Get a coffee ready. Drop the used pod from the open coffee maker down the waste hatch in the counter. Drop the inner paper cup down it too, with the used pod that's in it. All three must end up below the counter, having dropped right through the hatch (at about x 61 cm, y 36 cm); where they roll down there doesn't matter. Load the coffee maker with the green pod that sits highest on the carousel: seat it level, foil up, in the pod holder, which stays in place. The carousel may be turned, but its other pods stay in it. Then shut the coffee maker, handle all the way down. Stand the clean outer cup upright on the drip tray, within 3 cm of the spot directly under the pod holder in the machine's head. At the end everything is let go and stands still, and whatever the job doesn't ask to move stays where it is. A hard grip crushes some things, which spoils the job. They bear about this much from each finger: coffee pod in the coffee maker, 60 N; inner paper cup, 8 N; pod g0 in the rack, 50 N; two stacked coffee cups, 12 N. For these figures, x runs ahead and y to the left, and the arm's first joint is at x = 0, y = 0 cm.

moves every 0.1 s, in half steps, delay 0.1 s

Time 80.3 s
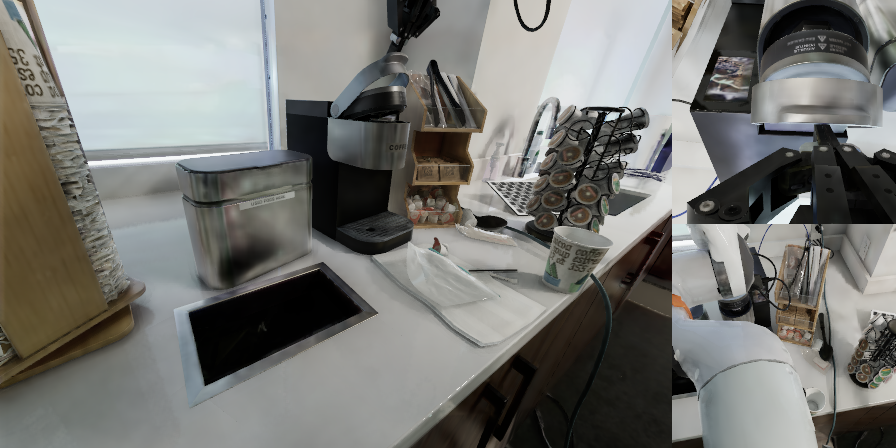C525 R524484397469588537425502434000e622438283

R538580452
R533576459501498506500
R526572466501498506500
R523568471501498506500
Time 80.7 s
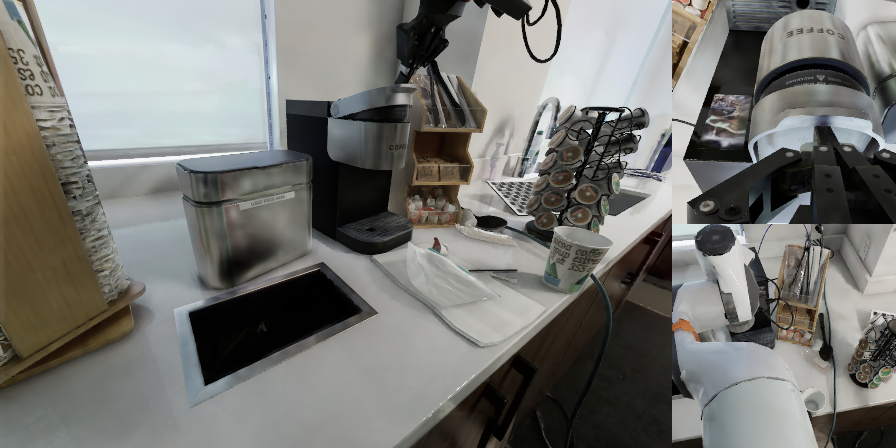C525 R528496393470588537425501434000e625436278

R518552477501498506500
R518500477505498509500
R523470471505498509500
R523470473505498509500
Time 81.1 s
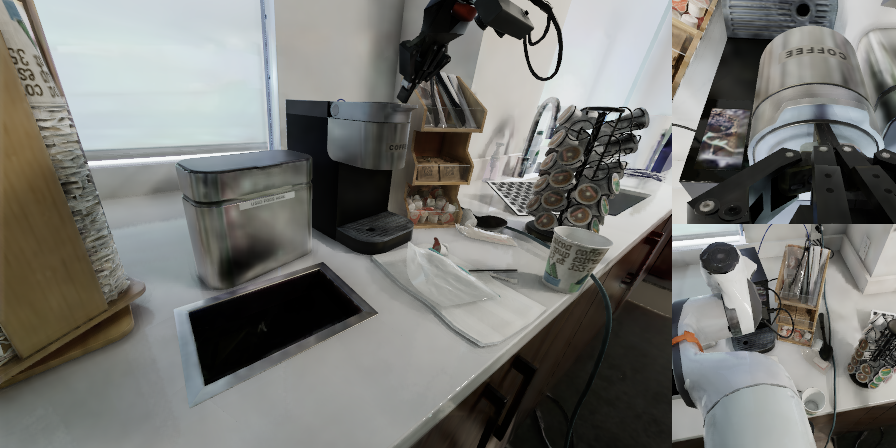C525 R530500391469587538425501434000e627436276

R518476477505498509500
R513490480503496507500
R509502485501496506500
R506504489501496506500
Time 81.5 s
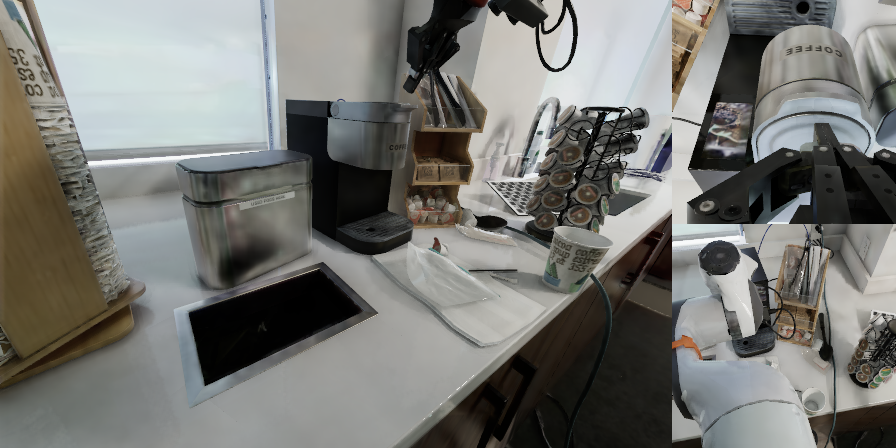C525 R531496389467586539425501434000e629435272

R506504491501498506500
R505502493
R505500495
R501498494
